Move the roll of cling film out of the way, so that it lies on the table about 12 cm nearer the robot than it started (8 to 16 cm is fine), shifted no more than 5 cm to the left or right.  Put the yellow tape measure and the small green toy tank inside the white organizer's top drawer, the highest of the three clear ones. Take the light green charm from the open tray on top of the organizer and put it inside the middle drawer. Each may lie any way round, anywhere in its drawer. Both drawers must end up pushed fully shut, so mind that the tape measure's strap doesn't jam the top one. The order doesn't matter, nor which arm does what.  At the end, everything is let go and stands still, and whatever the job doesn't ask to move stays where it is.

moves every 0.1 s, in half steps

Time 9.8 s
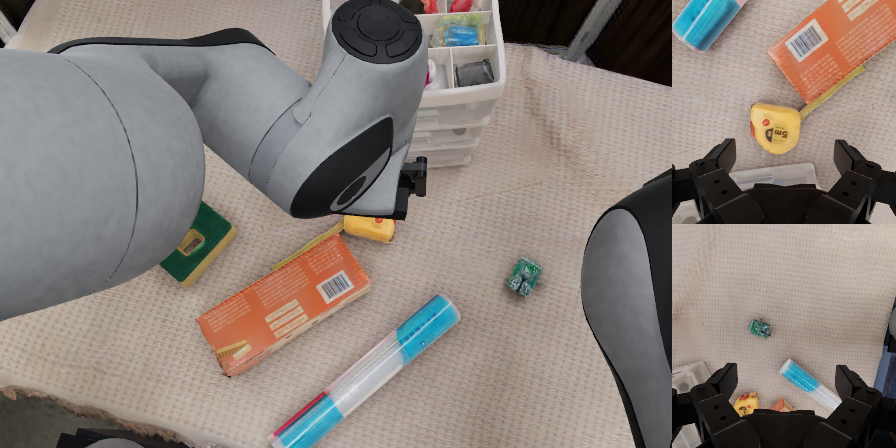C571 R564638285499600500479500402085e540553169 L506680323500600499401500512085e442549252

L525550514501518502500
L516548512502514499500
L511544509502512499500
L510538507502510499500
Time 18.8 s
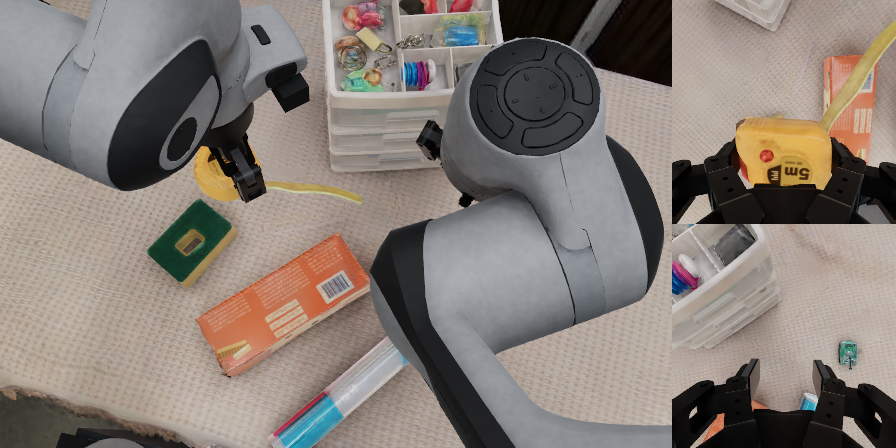C571 R535652318513595528586503449047e546545195 L469655323499600501550501413070e423545223

R451530555510442491493 L461464472499444498490
R453532555510442491500 L463464471499442498490
R457532554510444493494 L466466470499446498490
R462530550510448493500 L469470471499450496490
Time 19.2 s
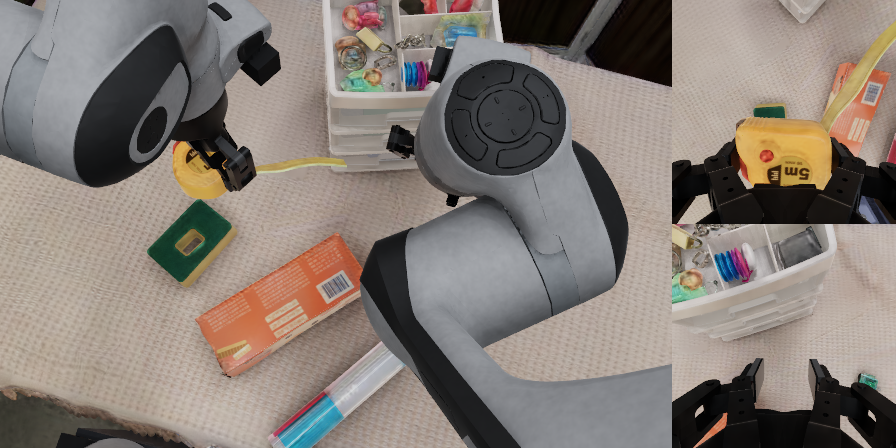C571 R527656326507593537597502477038e546545204 L463651322499600501574501433070e423546217

R471528544509456493500 L475474472499460496490
R479528537507464496500 L480478473499466496490
R486526531507472496500 L484482473499474498490
R491524527508476498500 L487484475499478498490
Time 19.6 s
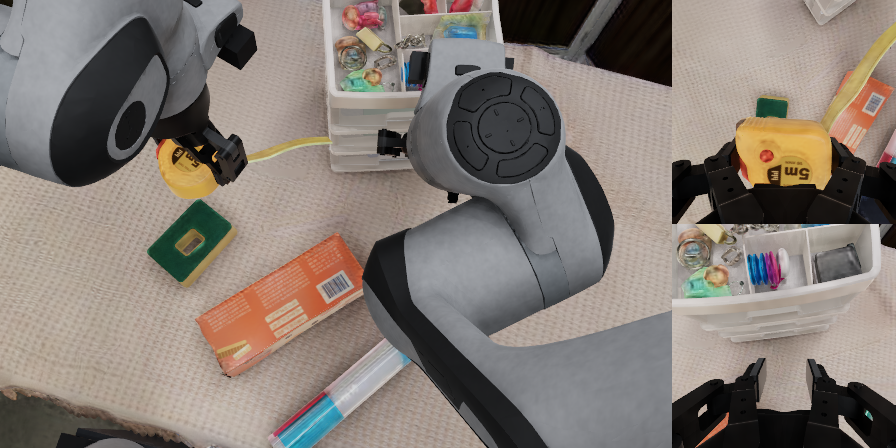C571 R525660330502591542600501494036e545545210 L460648322499600501585501447070e423547214

R494522523506480498500 L489484476499482498490
R493522521506480498500 L489486476497484497490
R493522519506482498500 L489486476497484497490
R492522517506482498500 L491486477499484496490
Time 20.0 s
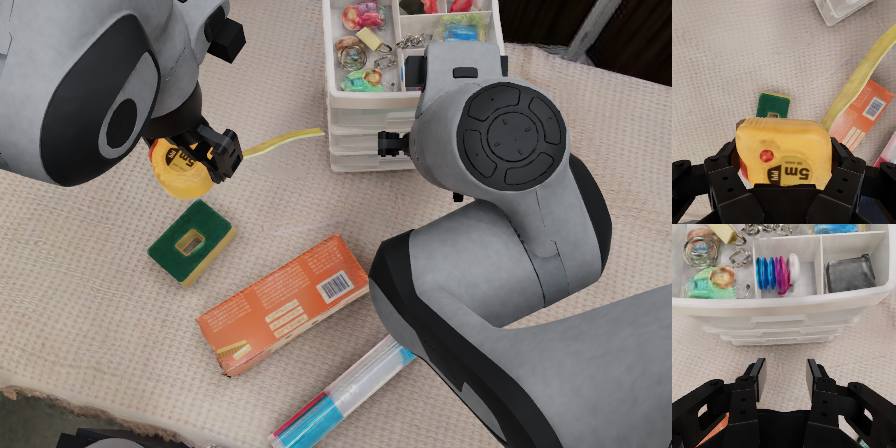C571 R524662333499590544600501501036e545545214 L458648321499600500589501454070e424547212

R493518512504486499500 L494486479499488498490
R496514507502490499500 L498488478499492498490
R495508505500492500500 L498490478
R495504504 L498490478
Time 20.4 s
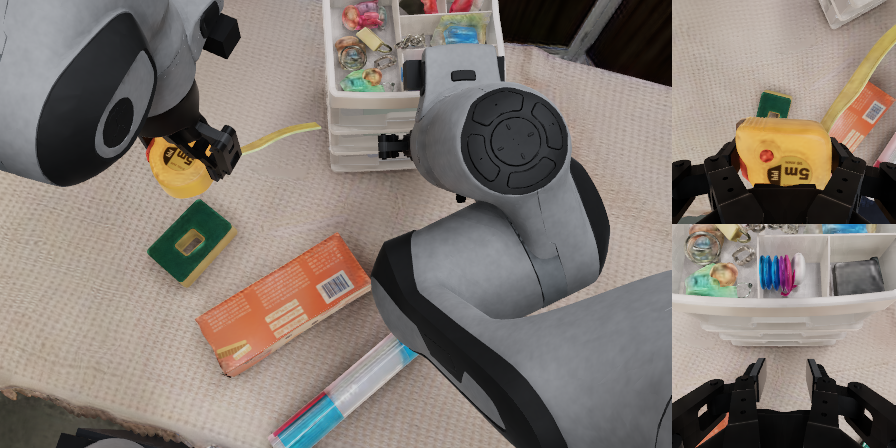C571 R524663334498589545600500505036e545545216 L458647321499600501590501457070e424548211

R495504504 L498492478
R495504504 L498492480
R495504504 L498494486
R497504503 L498496492
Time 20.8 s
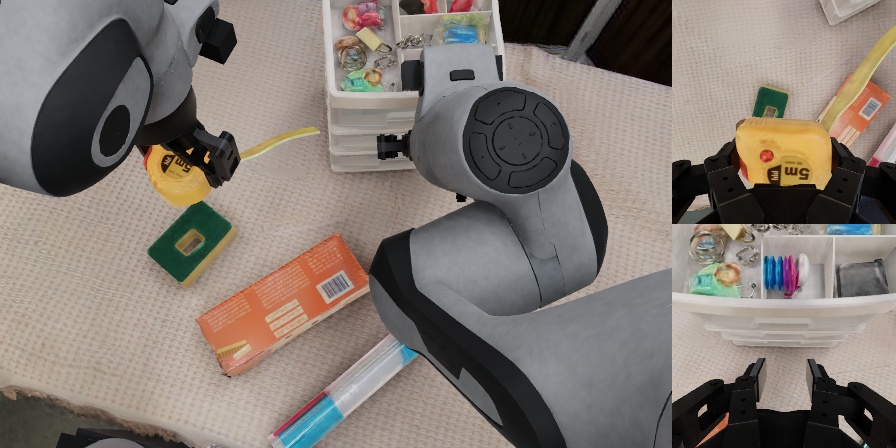C571 R524664334497589545600500507036e546545217 L458646319499600500591501459070e425548208

R499504502
hold
L501502504
L501502504
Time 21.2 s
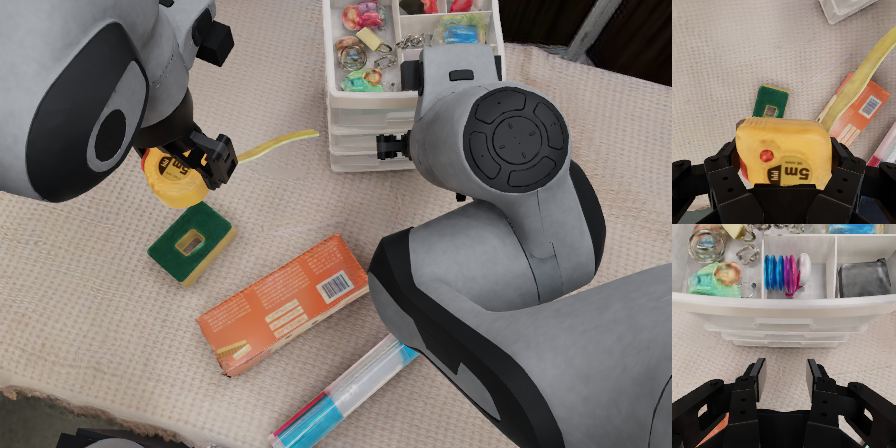C571 R524664334496589545600500507036e546545217 L457646318500600501591501458070e425549207

L501502504
L501502504
L501502504
L501502504
L501502504
L501502504
L501500504
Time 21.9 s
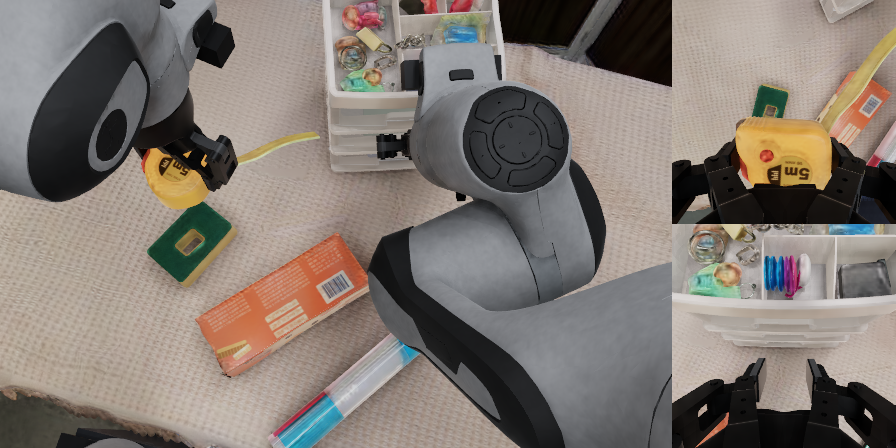C571 R523664334496589545600500507036e546545217 L457646318500600500591500458070e425549208

L502498506
L502498506
L502496506
L502496506
L501498504
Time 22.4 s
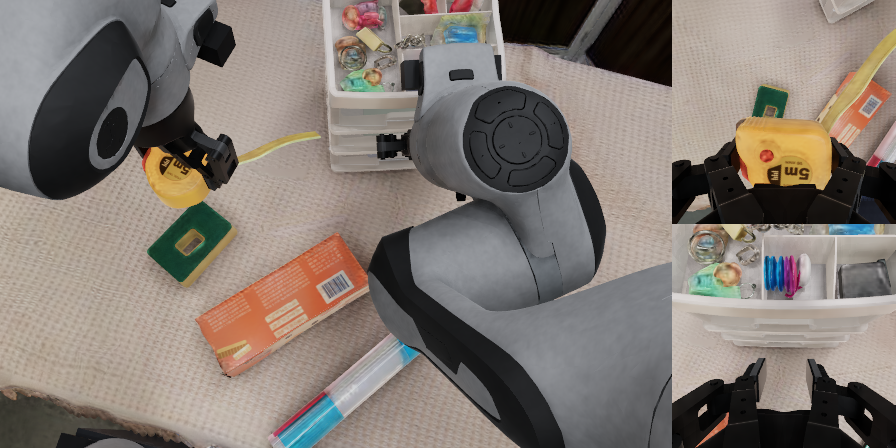C571 R523664334496589545600500507036e546546218 L457646318500600500591500458070e425549208

hold
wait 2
R496520507496500499500
R494536514489500499500
R493548519487500498500
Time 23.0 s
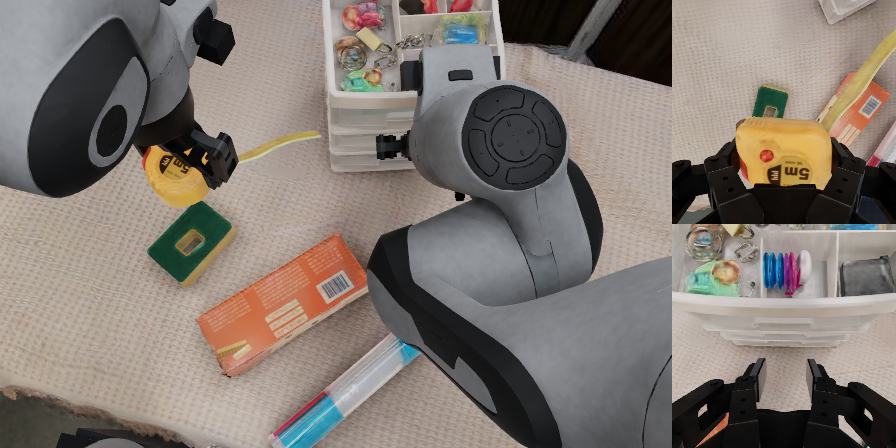C571 R523666335496590544600501507036e545546219 L457646319500600500591500458070e425549208

R492552523485500498500
R492548523485500498500
R495534518489500497500
R495524518491500496500
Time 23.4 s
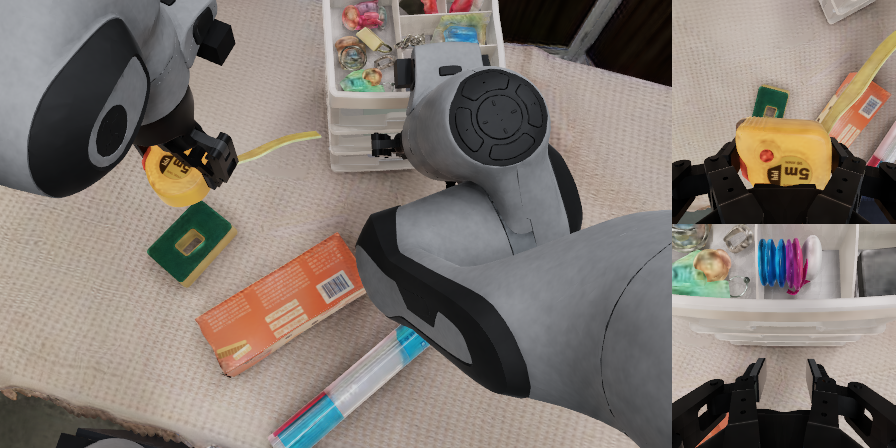C571 R522672337496592539600501506036e544547226 L457646319500600500591500458070e425549208

R497516518493500498500
R497514518493500498500
R497514518493500498500
R497514518493500498500
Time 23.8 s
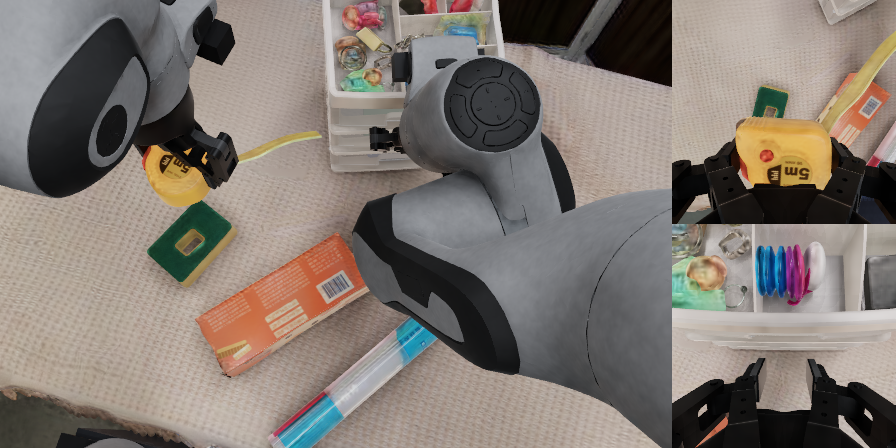C571 R522673340497592538600501506036e543548229 L457646319500600500591500458070e425549208

R497516518493498498500
R496512514493498498500
R496510507493498498500
R497508503495500497500
